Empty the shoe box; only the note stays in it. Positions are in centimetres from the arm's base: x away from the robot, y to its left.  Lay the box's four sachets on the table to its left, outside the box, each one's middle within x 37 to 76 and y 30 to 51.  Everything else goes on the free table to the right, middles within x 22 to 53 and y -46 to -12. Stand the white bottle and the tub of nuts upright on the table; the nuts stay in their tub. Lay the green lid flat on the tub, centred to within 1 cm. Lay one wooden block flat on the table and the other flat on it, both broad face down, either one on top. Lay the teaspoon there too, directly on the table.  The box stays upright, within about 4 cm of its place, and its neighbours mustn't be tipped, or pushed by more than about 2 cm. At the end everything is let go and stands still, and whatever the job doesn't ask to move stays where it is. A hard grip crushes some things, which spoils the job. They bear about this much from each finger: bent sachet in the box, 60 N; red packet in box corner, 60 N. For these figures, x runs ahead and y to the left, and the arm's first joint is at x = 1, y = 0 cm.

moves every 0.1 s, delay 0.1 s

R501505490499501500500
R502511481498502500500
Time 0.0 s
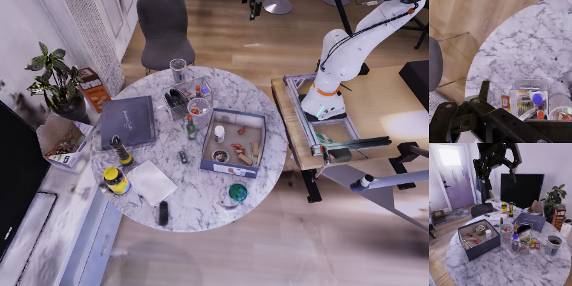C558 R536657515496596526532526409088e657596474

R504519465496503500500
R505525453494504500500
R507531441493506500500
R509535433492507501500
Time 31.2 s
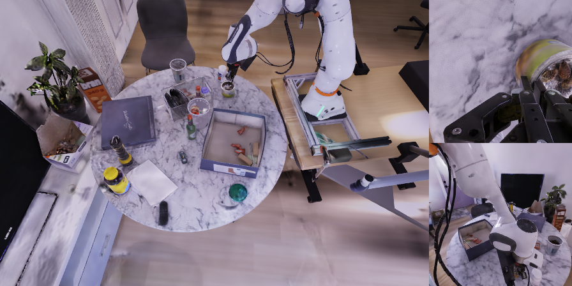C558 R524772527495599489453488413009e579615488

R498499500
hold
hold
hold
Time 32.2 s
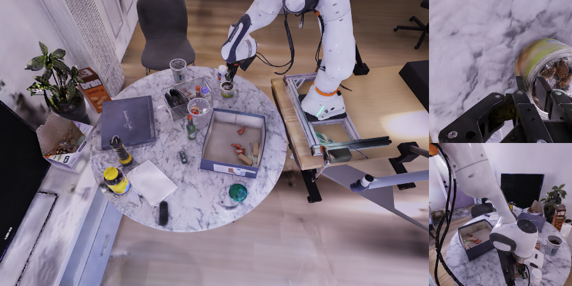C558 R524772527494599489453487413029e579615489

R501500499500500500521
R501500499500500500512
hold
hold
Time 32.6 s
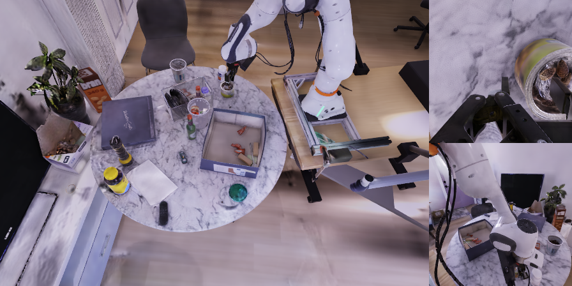C558 R524772527494599489453487413050e579615489

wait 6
R502489501
R502478502
R503462496
R507448488499501498500
R510443463499502497500
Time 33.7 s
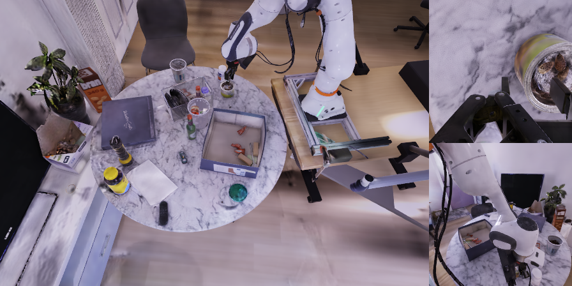C558 R523767528493599490453487413050e582612487

R513443442499502496500
R515451422499503495500
R518459412499503495500
R520468409500504494500
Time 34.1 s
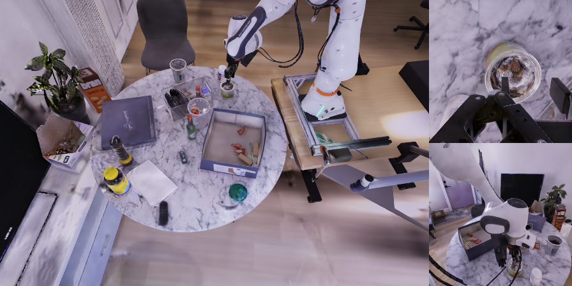C558 R523753513494599490452488413050e593603479

R521475411500505494500
R520480413501505494500
R518483414501505493500
R517485414501505493500
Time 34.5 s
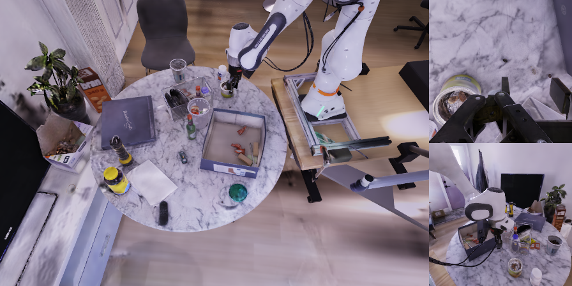C558 R526746481498599490448490415050e605597472

R515486415501506493500
R515488416502506493500
R514490417502505493500
R513493418502505493500
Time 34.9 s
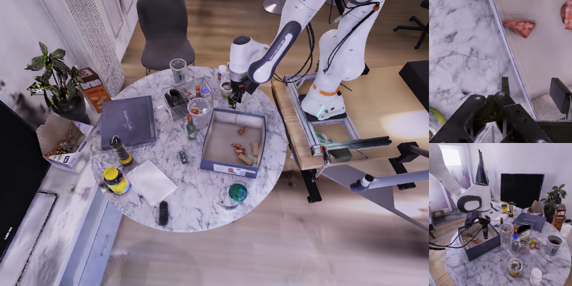C558 R528743457502599489445492417050e609595467

R511496418502505493500
R509502419503505493500
R508510418503505493500
R507523423503504493500
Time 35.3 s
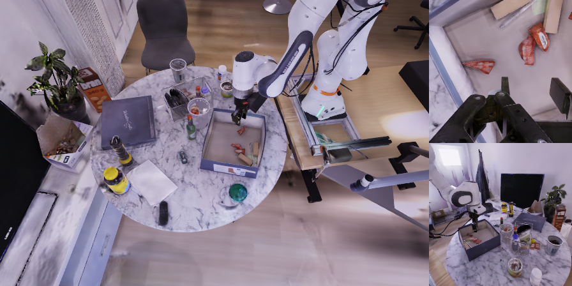C558 R532742430505599489442494419050e609596462

R506534429503504493500
R503543445503504494500
R500548457503503496500
R498547473502503497500
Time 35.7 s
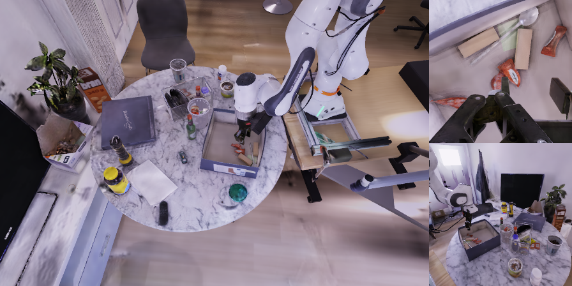C558 R537751408510599490441498420050e601601454

R497543483502503498500
R496529491502503498500
R496517494501502499500
R495507494
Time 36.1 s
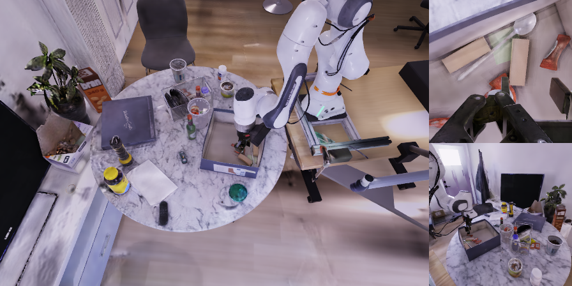C558 R537760405511599491440499420050e593605449

R496502495
R497501495
R498501496
R499502497
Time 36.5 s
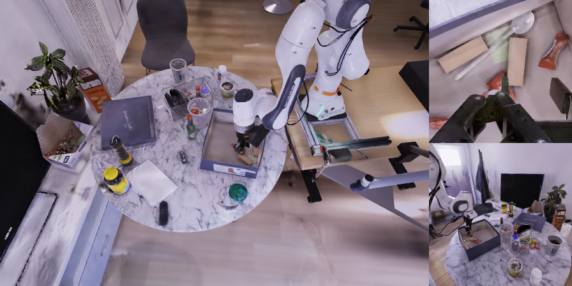C558 R536761404510599490440498420050e592606448

R500502498
R500502499
hold
R500501502
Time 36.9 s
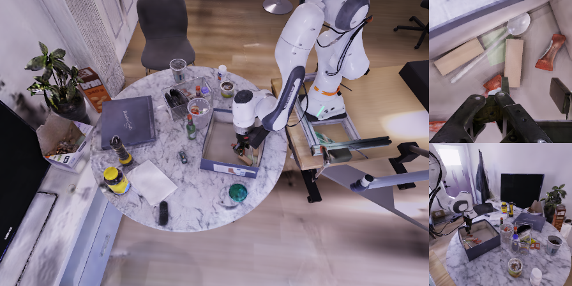C558 R536761403510599490439499421050e591607448

R500500503
R500499503
R500499503
hold
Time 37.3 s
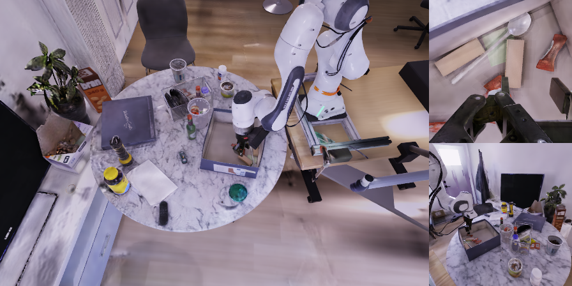C558 R536762403511599491438499421050e591607448

hold
hold
hold
R501502500501500501500
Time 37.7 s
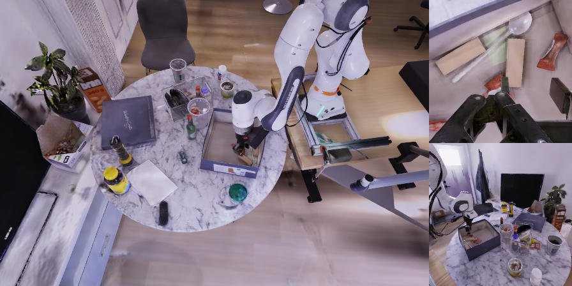C558 R536762403511599491439500421050e591607447

R502505500502500502500
R502507499502501502500
R503510498502501503500
R502512499502501504500
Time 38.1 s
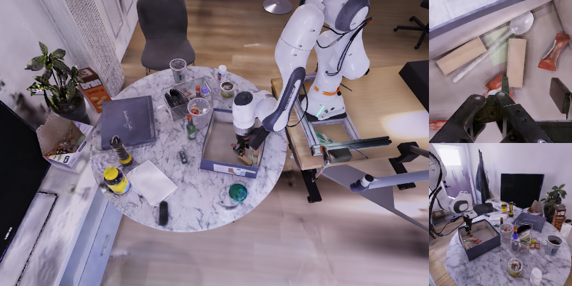C558 R537762403510599493439501421050e591607446

R501514499502501504500
R502514500502501504500
R502513500501501504500
R501512500501501505500
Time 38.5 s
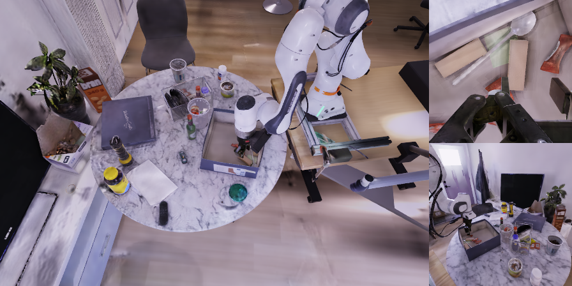C558 R537765403509600496439502421050e591608444

R502512500501501505500
R502512500501501505500
R503513499501501505500
R503513499501501505500
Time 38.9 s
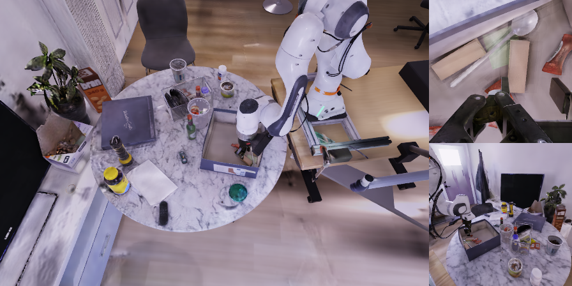C558 R537767403506600498438502421050e590610442

R503513499501501505500
R503513500501501504500
R502511500501501504500
R501511500500501503500
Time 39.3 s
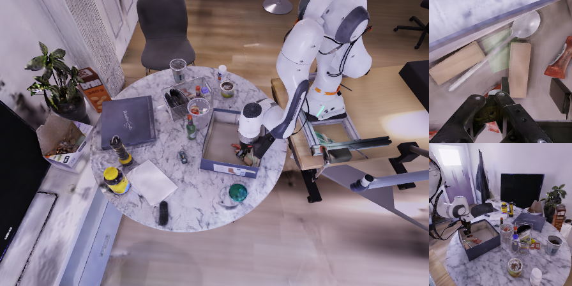C558 R538770402503600500438502422050e590611439

R500512500
R500512500
R499513500
R499514500
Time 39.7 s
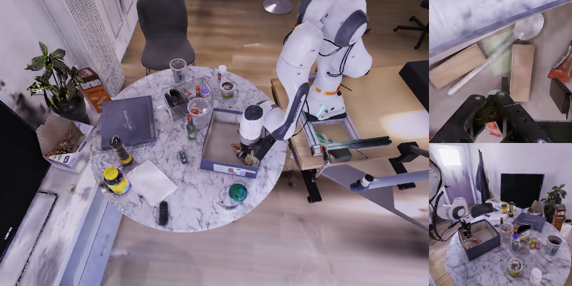C558 R539773402502600501438502422050e590613437

R498514499
R498514498
R497514497
R497514497
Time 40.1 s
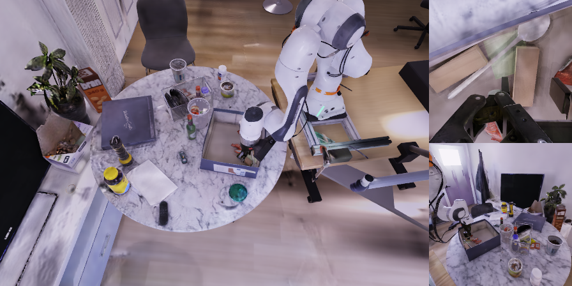C558 R539776403502600501438502422050e588615435

R497513497
R497513497
R497513496
R497513496
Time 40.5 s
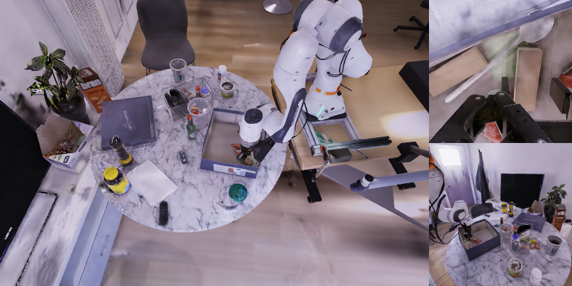C558 R539779403502600502438502422050e587616434

R497514496
R497514496
R498513496
R498511496
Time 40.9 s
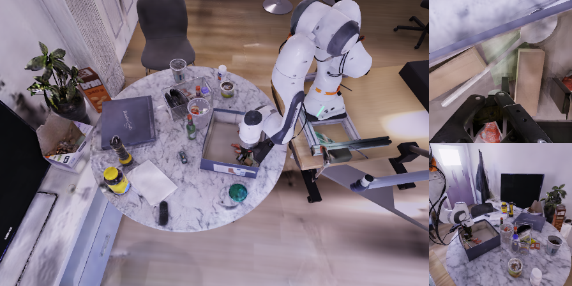C558 R539781403502600502438502422050e585618433

R498510495
R498509495
R498509495
R500500500500500500500
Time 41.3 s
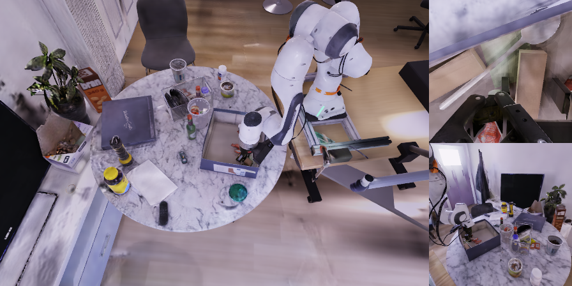C558 R539783403501600502438502422050e584620432

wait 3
R500499500500500500460
R500497500500500500460
R501498500500500500460
R503499502500500499463
